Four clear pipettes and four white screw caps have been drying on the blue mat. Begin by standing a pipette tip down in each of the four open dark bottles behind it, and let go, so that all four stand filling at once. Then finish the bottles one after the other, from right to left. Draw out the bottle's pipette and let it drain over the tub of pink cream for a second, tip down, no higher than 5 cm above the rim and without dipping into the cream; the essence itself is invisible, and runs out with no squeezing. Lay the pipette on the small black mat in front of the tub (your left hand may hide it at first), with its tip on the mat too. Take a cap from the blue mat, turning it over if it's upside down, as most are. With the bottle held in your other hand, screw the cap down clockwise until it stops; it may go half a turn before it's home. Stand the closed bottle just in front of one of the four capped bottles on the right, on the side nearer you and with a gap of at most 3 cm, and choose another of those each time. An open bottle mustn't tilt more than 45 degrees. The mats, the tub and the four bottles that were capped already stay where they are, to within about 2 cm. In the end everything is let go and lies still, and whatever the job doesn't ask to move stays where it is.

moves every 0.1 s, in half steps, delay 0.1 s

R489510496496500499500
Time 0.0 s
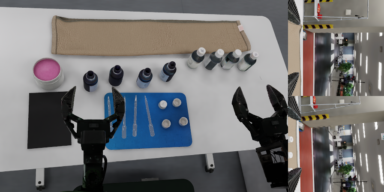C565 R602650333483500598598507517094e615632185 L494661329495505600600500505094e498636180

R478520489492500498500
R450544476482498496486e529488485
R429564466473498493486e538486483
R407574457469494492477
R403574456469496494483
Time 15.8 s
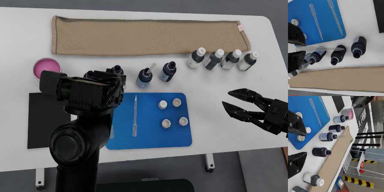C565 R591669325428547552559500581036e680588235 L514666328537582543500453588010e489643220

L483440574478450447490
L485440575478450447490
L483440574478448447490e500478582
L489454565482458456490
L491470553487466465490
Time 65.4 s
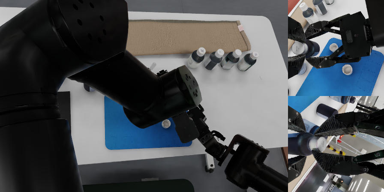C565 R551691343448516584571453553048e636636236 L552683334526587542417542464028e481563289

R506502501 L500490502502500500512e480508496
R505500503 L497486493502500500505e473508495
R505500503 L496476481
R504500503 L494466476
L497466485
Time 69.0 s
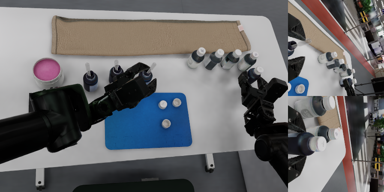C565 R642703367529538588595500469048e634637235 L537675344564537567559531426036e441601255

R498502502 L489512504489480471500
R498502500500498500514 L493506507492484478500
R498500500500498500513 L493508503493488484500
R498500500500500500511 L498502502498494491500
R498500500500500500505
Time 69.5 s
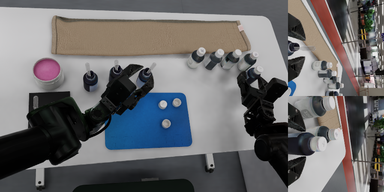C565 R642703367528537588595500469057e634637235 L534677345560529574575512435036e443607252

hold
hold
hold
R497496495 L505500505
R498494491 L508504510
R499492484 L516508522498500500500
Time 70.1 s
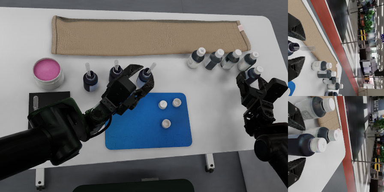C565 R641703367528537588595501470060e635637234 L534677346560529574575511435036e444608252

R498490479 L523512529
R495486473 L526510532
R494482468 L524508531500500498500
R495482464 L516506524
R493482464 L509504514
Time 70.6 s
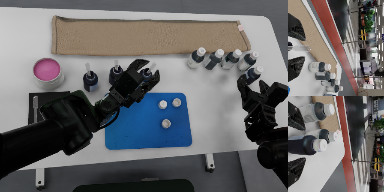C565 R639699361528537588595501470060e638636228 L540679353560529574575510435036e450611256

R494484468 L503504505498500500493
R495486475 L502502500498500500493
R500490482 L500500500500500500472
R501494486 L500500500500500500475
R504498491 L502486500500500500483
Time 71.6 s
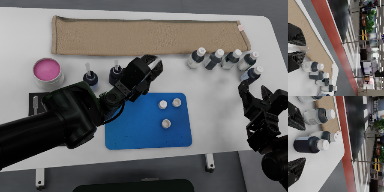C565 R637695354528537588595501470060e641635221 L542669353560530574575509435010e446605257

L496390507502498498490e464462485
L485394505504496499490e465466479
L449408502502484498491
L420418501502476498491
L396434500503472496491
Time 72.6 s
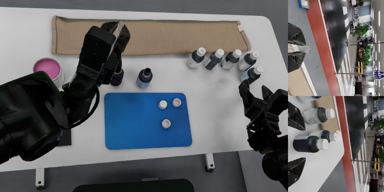C565 R638695354528537588595500470060e641635221 L505635355530524592594506467010e428589239

L369528492499464496491
L371528495501464496491
L377552492498466498491
L387568492498470498491
L398580492498472498491
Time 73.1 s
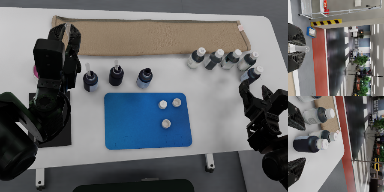C565 R638695354528537588595500470060e641635221 L473643354501522597600502499010e426589231

L408584492498474498491
L438564494498482498491
L458546494498488498491e509526496
L482520498e505516493
L495510497
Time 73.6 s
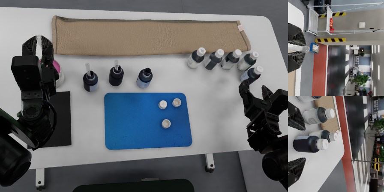C565 R638695354528537588595500470060e641635221 L456657353485523596599500516010e428596231

hold
hold
hold
hold
hold
hold
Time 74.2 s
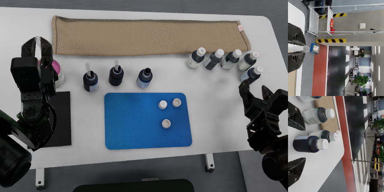C565 R638695354528537588595500470060e641635221 L455657353484523596599500516010e428596231

hold
hold
hold
hold
hold
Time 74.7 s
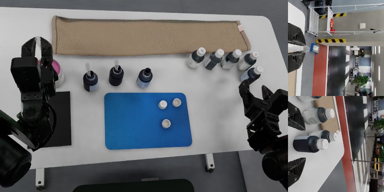C565 R638695354528537588595500470060e641635221 L455657353484523596599500516010e428596231

hold
hold
R489502496500496500500 L502498482
R477502493498492500500 L503498464
R458506486496484499500 L507504426494500499491
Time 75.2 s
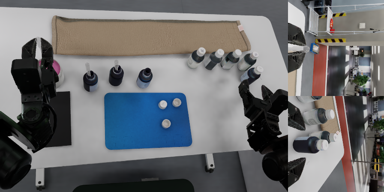C565 R637695354527538589596500471060e642635221 L456657351484522596599500516010e427595230

R446508483496480499500 L510512400490500500491
R433512477496476499495 L505542415468502496491
R422512474494472499495 L502568439449502492491
R416512471492470498493 L496566469438502492491
R412510472494468499495 L496570487433502491491
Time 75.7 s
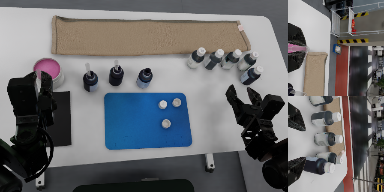C565 R621697349509541591600499491056e645633218 L457670331487552585599500515010e424587223

R410510472494466499494 L493560503434502491491
R412512470492468498495 L492564509437502490491
R414510471494468499494e506496501 L492566511437502490491
R411506474496468499495e501500504 L490572508434502491491
R414508473494468499494 L493568515448502494491e572556618
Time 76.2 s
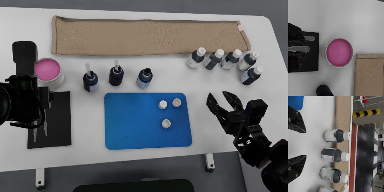C565 R598700342482546587598498521048e648631219 L456693325496594534599500512010e428589238

R409508474494468499500 L495566517462500495491e581550606
R416506479494470499495 L500564510478496496491
R417506477494470499500 L497552514492498500491
R430502484498474500495 L498536510
R438502486498478500500 L499524506
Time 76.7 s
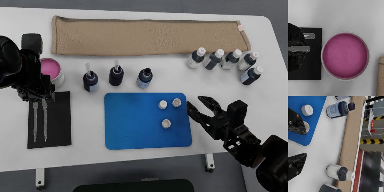C565 R576702335460551576589500547041e649631223 L455709327499599510599500512010e443599258

R455504489496484499500 L500514502
R467502491498488500500 L500508502
R482498496500494500500 L500504502502498500514
R492500498 L500502500502498500508
R496500501 L500498498500500500506
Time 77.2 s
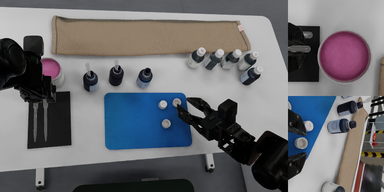C565 R568703333453553570583500556038e648631226 L455712328499599510599500512013e445600260

L496498501
L496498501
hold
hold
hold
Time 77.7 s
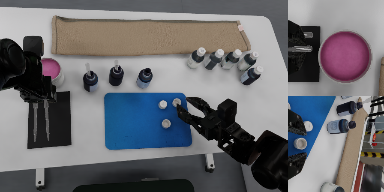C565 R568703333452553570583500556038e648631227 L455712328499599510599500512017e444600260

hold
hold
hold
hold
hold
hold
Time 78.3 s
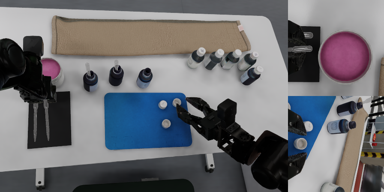C565 R568703333452553570583500556038e648631227 L455712328499599510599500512017e444600259

R497506504 L500492500
R495514507 L500486500
R491526513 L506476501503502496500
R488536518 L514468501507506495500
R491532513 L521460498510510492500
R495522507 L528458493513512488500
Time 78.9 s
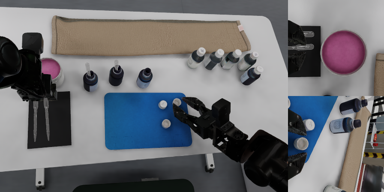C565 R566709336452553570583500556038e644633229 L457706328502599513600497509017e440598256

R497512504 L547456491522520480505
R500506502 L565456489530528473505
L571458479532530472507
L574458478532532472505
R500500500500500500479 L574460474532532472507
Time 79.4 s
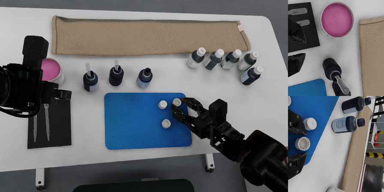C565 R566711336452553570583500556038e642634230 L472694328528590535596477484022e430592241

R500500500500500500479 L576460476533532470505
R500492500500500500485 L577464472530532471507
R500486500500500500491 L574464474532532472505
R496464499497500505491 L576464476533532470507
R495448497494502509491 L573468474530530471505
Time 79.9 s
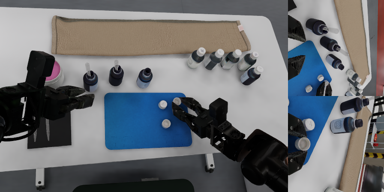C565 R565709336452553570583501556027e642634229 L493680325562563547576464446031e425590230

R474436495482508527490 L572468478530530471507
R457438489469512545490 L576466478533532470505e518552500
R445440487460514555490 L568478487525524476505e524556505
R439446488455516560490 L558488495518516481500
R437448488453516562490 L549492500513514486500
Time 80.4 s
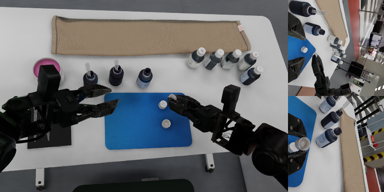C565 R555695333439551560579544542027e642634228 L511670321586532540550468420039e429598230

R437450488453516562490 L540496502510510492500
R441452488453518562490e438524484 L528498503505504495500
R440456486453518562490e436524481 L520502504
R440456486453518564490 L510504502
R438460484451516562490 L504504501
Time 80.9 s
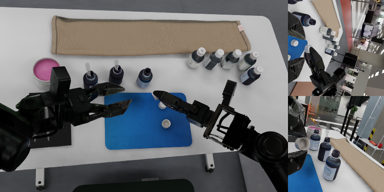C565 R537681329421533552540592502027e629640225 L519669321590524537543470415040e432604232

R440460486453516560490 L500504500
R442460484456516559490e462508484
R460476486468510540490e489502492
R471496484479504522490
R489500494490502510490
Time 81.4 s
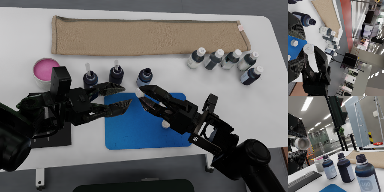C565 R524671326416513553493594466027e619642222 L519669321590524537543470415040e432604233

R495502495e506500501
Re510498502
hold
hold
hold
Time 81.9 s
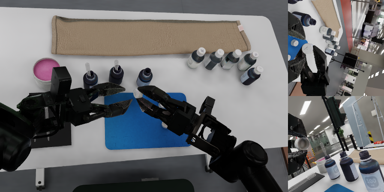C565 R523671326416512553490592463027e619642222 L519669321590524537543470415040e432604233

L506500501
L509502504
L519502508
L526504513
L528504514
L526504513
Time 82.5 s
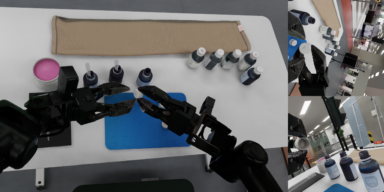C565 R523671326416512553490592463027e619642222 L523670323590524537543469415040e434606234

L518502510
L513500507
L505502505
hold
L500500502502500500477
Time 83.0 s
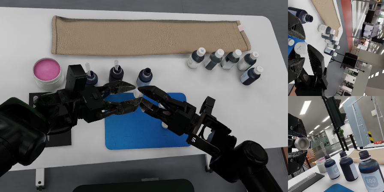C565 R523671326416512553490592463027e619642222 L527671324590524537543469415040e436608236

L500498500502502500477
L500498500500500500483
L500498502500500500491
L500498500500500500491
L500498500500500500491
R500500500500500500518
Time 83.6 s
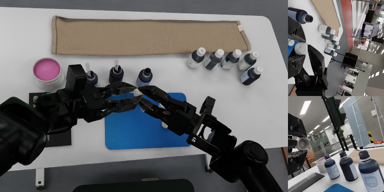C565 R523671326416512553490592463027e619642222 L527671324590524537543470415027e436608236

R500500500500500500518
R509498494500500500514
R521498488500500500506e547492499
R540504482505500493500e568486495 L491498496
R550512475512496482500 L481496494
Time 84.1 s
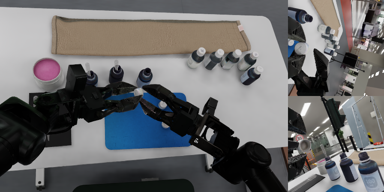C565 R526670324416511554490593464043e623641222 L527671324590524537543470415027e435608236

R542522496529494467500 L473494493490488498490
R533534517544492454500 L471492492479478494490
R522534531549490449507 L483496495461464490490
R519534538552488445507 L493500505447450488490
R515534540554488443508 L506496499443448487490
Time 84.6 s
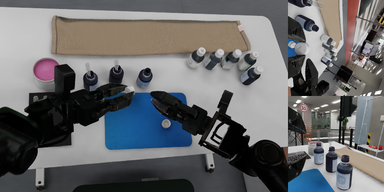C565 R535678326419525554528596497047e634638225 L520670325581529551559450436027e431603231

R515534540556488444505 L508496502443446487490
R513534535554488445506 L509492504444446485490
R515538538552488445500 L511494504444446485490
R515540538552488445506 L511492508446444485490
R515540538554490443500 L515488509446444483490
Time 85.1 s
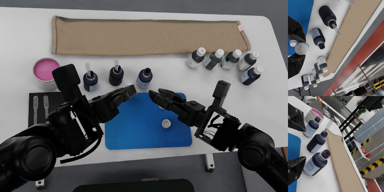C565 R539688336430536562569558544056e636637233 L519670328552555565567426508027e430601229

R514542533551490447506 L516488509444444483490e537558518
R511542529547488450500 L516486513446444483490e553572529
R507530524532492463500 L518486514449446482490
R503518517519496477500 L516488513450448484490
R502506509510498490500 L513484517467462489490
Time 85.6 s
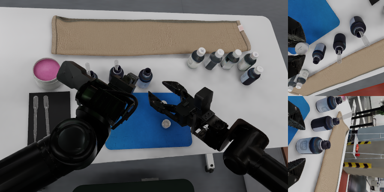C565 R542697344440537571578504563062e634636239 L520671329529582549535443574027e440614236

L513486517481476492490
Re493504493 L504496509491488496490
Re493504493 L505496507
hold
hold
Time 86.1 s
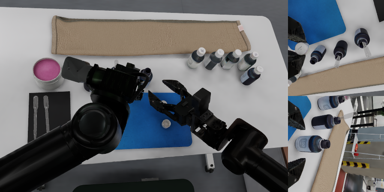C565 R542697345441537572577500563062e633637239 L521669331526587542521452585027e448619243

hold
hold
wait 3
R495504507
R489506514
R478508530
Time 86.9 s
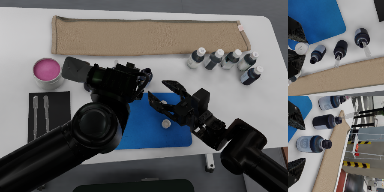C565 R542699345441537572577500563062e631637240 L522669331526587542521452585027e448619243

R468514540
R465514544
R465512542
R475506532
R482502521
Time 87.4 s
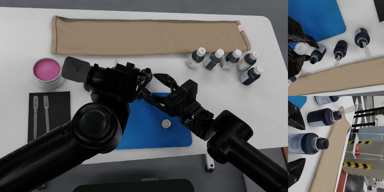C565 R535703354441537572577500563062e622638246 L522669331526587542521452585027e448619243

R492500511
R495498505
R498498502500500500468e507494514
R498496502500500500468e509494514
R501496504502498498476
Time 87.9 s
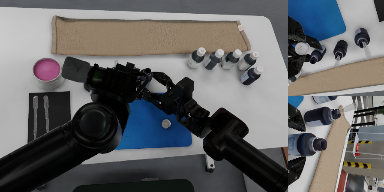C565 R534704355441537572578501563051e619637249 L522669331526587542521452585027e448619243

R501494504502500500483
R502486502502500500483
R498478500502500500483
R505468487509500496490 L515502495500496498490
R511460474518500489490 L531504490499492496490
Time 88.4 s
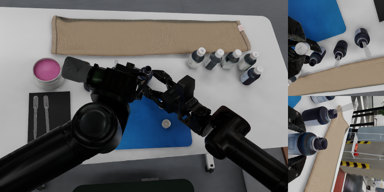C565 R534700356442536573578498563048e622637249 L521669331525587543520452585027e449620243

R518470453530500482490 L571514473494488491490
R522482439537498477490 L592520467492482488490
R520494429538498475490 L587534474492488490490
R523494433538498475490 L561544492493492493490
R512498449525498485490 L528536503
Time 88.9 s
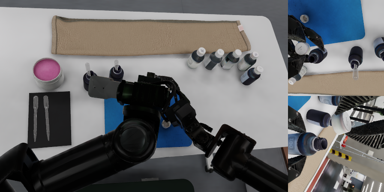C565 R540692345448521583574463556048e630637241 L537673328526586543505454589027e461628246

R509504467514498491490 L514528503
R505502483507500495490 L504516501
R504504493 L503506496
R499502496 L503502496
R499502496 L503502496
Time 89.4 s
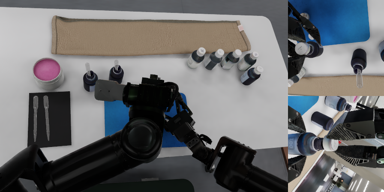C565 R541692340449516585571453552048e632637239 L540677329526587543503455589027e465630246

R499500496
R499502496
hold
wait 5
L500502502
L499504504
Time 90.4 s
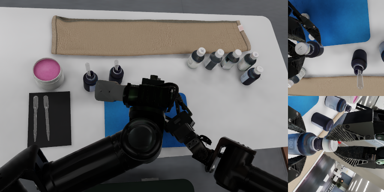C565 R541692339449516584571453552048e633637239 L540678328526587543504455589027e465630246

L500510510
L500514512
L500514510506516509490
L500514508511534518490
R494496499 L496510507518560532490
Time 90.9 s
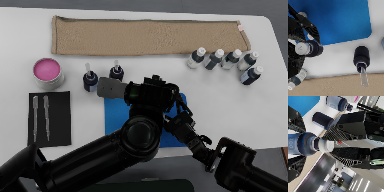C565 R542693340450516585571453552048e633637239 L541680330526586543513453587027e464628247

R492494498 L495504505522580541490
R490492498 L491502506528586546490
R490492498 L491500506529588547490e462442535
R494494499 L493500507528590546490e474444538
R496496499 L492498509526590544490
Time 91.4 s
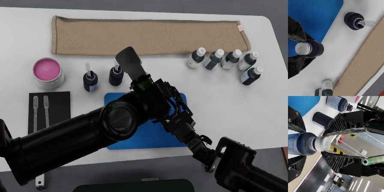C565 R542693340449517585571453552048e633637239 L541682330526587543582457538027e453615255

R496496499 L492498509528590544490
R496496499 L494496509529588547490
R496496499 L494498509528588546490
R498496500 L496496509528590546490
R498496500 L496496511528588546490e526454544
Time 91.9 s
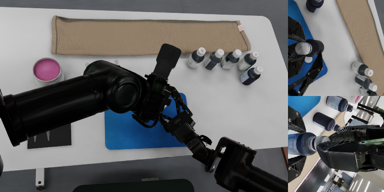C565 R542693339449517585571453552048e633637239 L541682330526587542588496453027e453600268

R498496500 L496496509528588544490e525458538
L498496508528588544490
L499496504528590546490
L500494502528590546490
L498496502530590545490
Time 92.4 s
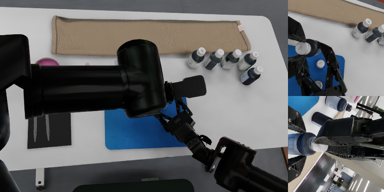C565 R542692340449516585571453552048e633637239 L541682331526587542517539410027e460586278

L498498502528592544490e527416528
L498498500528592546490
L498498498526588544490
L496500497524584543490
L496500499518560532490
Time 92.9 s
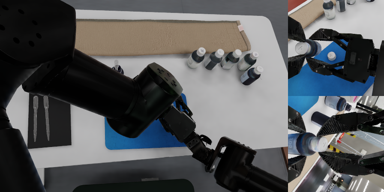C565 R541692340449516585571453552048e633637239 L541682331526586543433548444027e468566285

R502504500 L493498503512538521490
R504504501 L495498505506518509516e500494500
R504504501 L495498505502504502516e486510497
R508508502 L496492499500498498512
R511510504 L497484495500500500505
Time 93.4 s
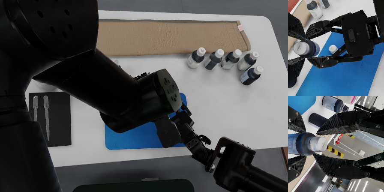C565 R540691339448515584571453552048e632637239 L541682331526587543416542466038e472559286

R509510504 L494470491
R507506504 L490458490
R506504501 L489464492e470482486
R504502501 L491472496e476490489
L496486499
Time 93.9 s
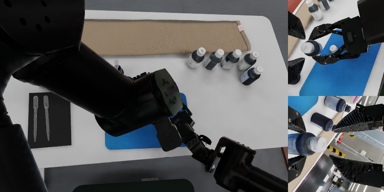C565 R541692339449516584571453552047e632637239 L539676327525587542416541466041e469555284

L499492504
L499494504
L499494504
L499496504
L499496504
L499496504
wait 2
